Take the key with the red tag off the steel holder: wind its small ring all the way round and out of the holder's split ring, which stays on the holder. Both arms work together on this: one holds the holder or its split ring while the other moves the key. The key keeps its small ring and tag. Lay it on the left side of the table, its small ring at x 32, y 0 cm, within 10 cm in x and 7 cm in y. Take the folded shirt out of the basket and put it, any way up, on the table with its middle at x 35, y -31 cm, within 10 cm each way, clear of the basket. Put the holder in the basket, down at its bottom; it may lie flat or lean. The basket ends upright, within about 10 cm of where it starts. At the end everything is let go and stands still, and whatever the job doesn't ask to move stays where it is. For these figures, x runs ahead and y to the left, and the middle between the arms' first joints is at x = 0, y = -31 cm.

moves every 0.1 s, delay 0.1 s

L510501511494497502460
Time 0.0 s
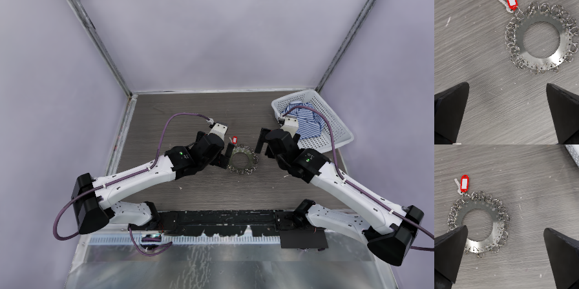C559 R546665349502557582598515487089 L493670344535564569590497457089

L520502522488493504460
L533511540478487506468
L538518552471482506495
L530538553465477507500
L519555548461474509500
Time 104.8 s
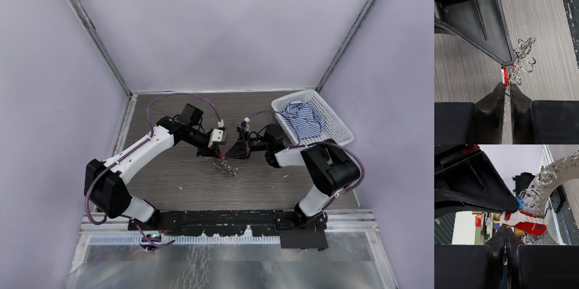C559 R501666338400500492501600498002 L498668339580557483482497402008

L501498501
L501498501
hold
L501498501
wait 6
L500499501500500500492
L500499501500500500492
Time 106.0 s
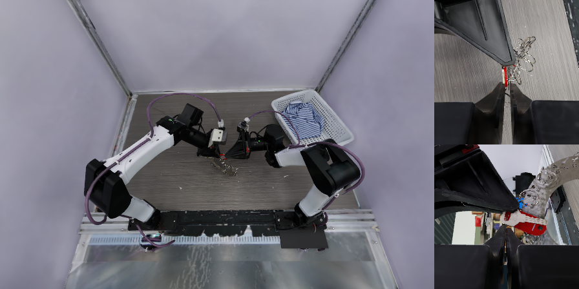C559 R501666338400500492501600498002 L498668339580557484482498402007

L500499500500500500493
L500499500500500500494
L500499500500500500494
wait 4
R500500499499497500499 L500499500500506500494
R499500498499494500499 L500499499500513500494
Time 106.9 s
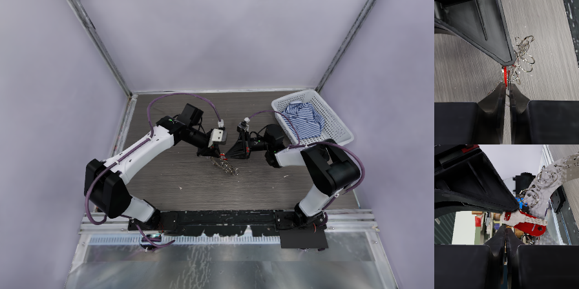C559 R501666338400500492501600498002 L498668339580557483481498402006

R499501497499491500499 L501500497500519500494
R499501495499489499499 L502500494500523499494
R500501492499487499499 L501500490499525498494
R500500490499486499499 L500500488499526498494
R500500489500485500499 L501500488499526497494
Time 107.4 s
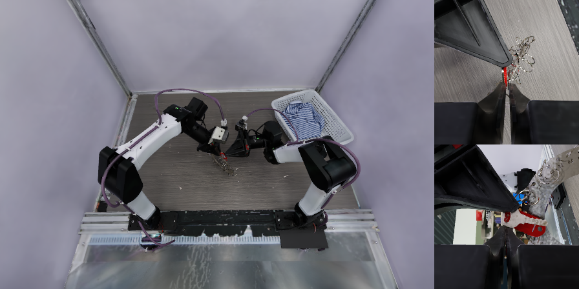C559 R501666340401501486501600497002 L499668340574560469463497407006

R500500488501485500499 L501501487498527497494
R500499488501487501499 L501500487498520496494
R500498488502490501499 L501499487498514496494
R500498489502492501499 L501499488499508495494
R500497490502493501499 L502498490498505496494
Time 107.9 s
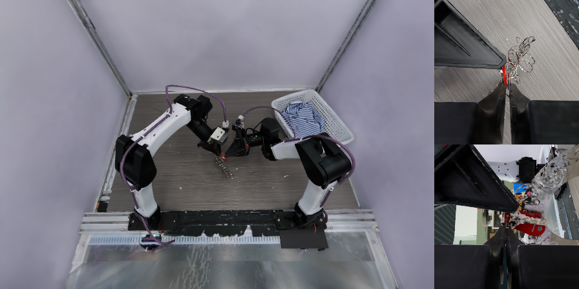C559 R501667339403501478502600496002 L499669339566560454444498417006

R499498490501494500499 L502499491497504498494
R499498491501494500499 L501499491497503498494
R499499492501495500499 L501500492497502499494
R500499494500497500499 L502500495
R500500496 L502501497
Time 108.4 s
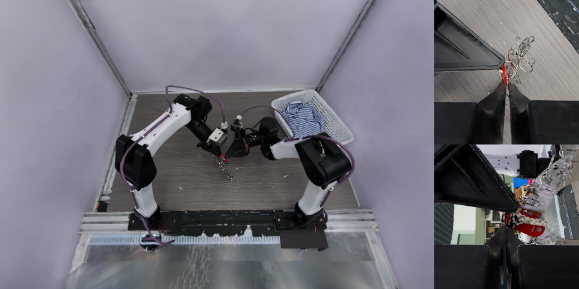C559 R500666338404500473501600497002 L498668338566558452441499419006

R501500497 L502501498
R500500498 L502501499
L502501500
hold
hold
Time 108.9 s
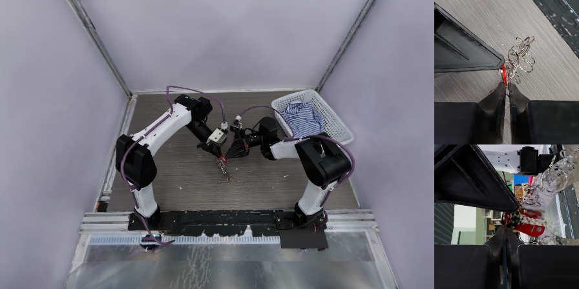C559 R501666337404500472501600497002 L499668337566557450441498420006

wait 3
R500500500501501500514
R500500500501501500510
R500500500500501500508
R500502501
R500502501 L500498500
L500498500
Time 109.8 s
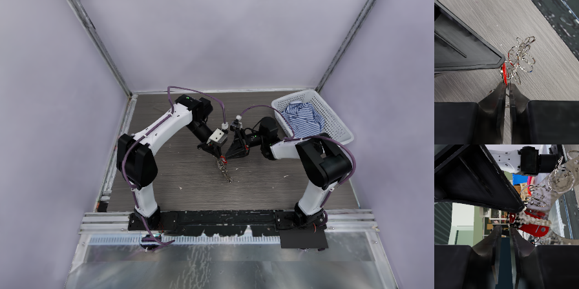C559 R501665337404500471501600499011 L499669337565557450441497420006

R502502501
R504502502 L500498500
R506501501499512500500 L500498500501496499495
R508501500499523500500 L500497500502491499495
R508499500499533500500 L499496500502487499495
R506494506502538501500 L496492498501485500495
R502492512503542501500 L496490498500483501495
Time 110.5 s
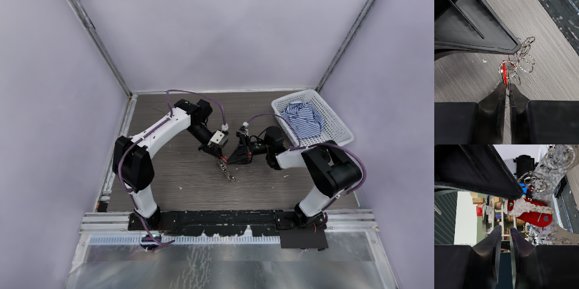C559 R503668332401502488502600496011 L500671337569556455446499416006

R501495514502543501500 L496492499499483502495
R501497516500545501500 L496495499499482502495
R503497519500546501500 L496496500499482503495
R504499521499548501500 L496498501500481503495
R506501523498549501500 L496498504500481504495
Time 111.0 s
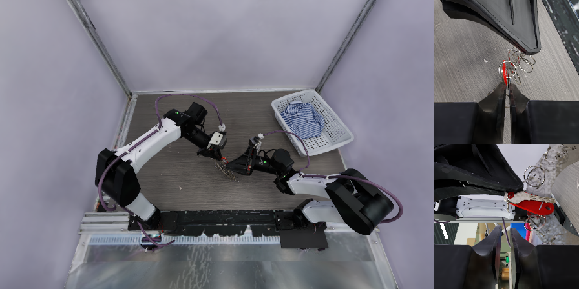C559 R502665327405501530501600500011 L500669335578554467462498408006

R508504525497551500500 L495500506501480505495
R510507528496552500500 L494500509502479505495
R513507530496554499500 L494501509502479505495
R516507530497555500500 L494501510502478505495
R517504530498555500500 L495500511503478505495
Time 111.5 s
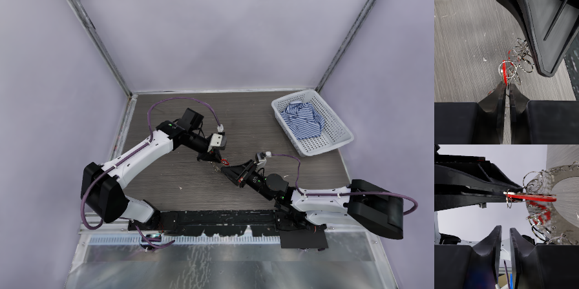C559 R499667324427501568502600500011 L499668333582553480478496402006

R516495529500555503500 L495501512503477505495
R516487527501555505500 L495500512503477504495
R516487522501554506500 L495498513504477504495
R517490519501542505500 L495499515504481504495
R518495516500529504500 L495499517504485504495
